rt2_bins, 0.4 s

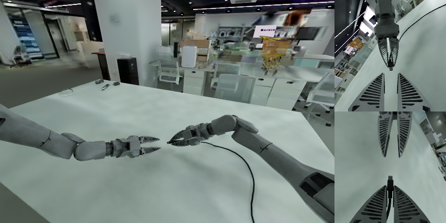R 628 -15 68, 36 67 -65, 72 24 65, 16. L 582 75 93, 51 -78 -36, -70 -12 -70, 35. Base. Camera 42 25 606, 87 0 -50, 0 -100 1

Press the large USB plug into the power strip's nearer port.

0 146 59 134 77 111 136 255 121 139 135 125 135 129 178 128 128 128
